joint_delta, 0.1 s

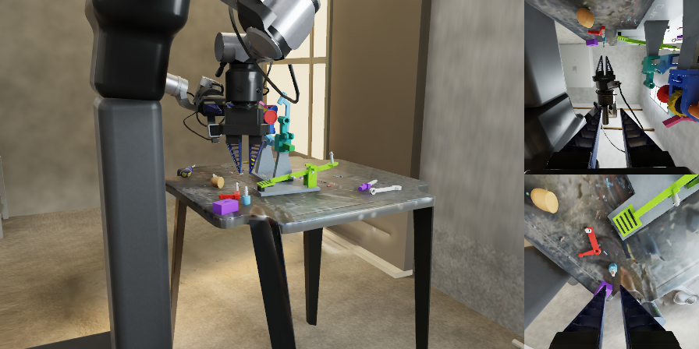R joints -50 -47 76 -126 -49 88 -54, 192 -133 88, 1 0 -100, 81 -58 0, 24. L joints -8 37 -3 -71 119 98 20, 244 152 200, -6 -99 -16, 100 -6 -1, 33. Camera -218 -1180 325, 39 90 -22, 92 -40 0

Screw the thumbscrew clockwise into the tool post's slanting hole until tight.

R500500500500500500500499 L500498497500501498500499
